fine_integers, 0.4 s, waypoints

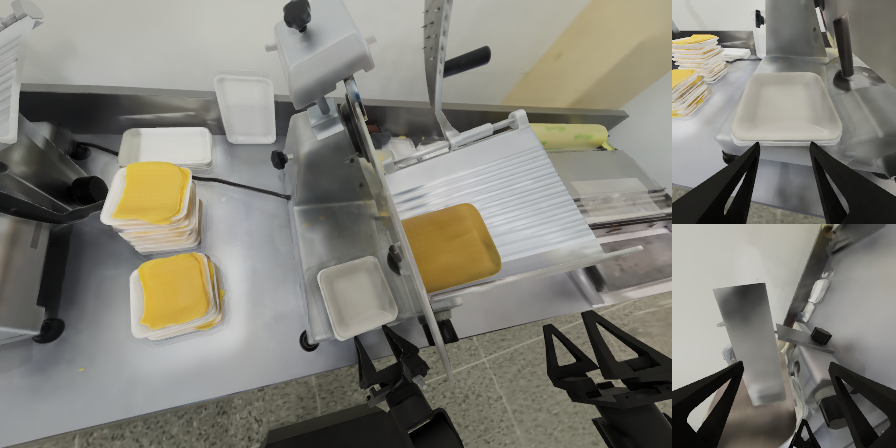R 427 -277 252, 99 -2 -13, -13 -35 -93, 99. L 472 -22 101, 92 15 -37, 16 -99 -1, 57. Camera 470 137 580, 44 -25 -86, -20 -96 18
42659,-27704,25249,-15692,11180,-14016,9936,47229,-2166,10059,-25139,-1968,-17071,5681

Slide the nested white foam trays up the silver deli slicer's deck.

42164,-29010,31121,-15663,9415,-15545,9936,52017,-1069,10389,-25271,-1949,-17082,5746
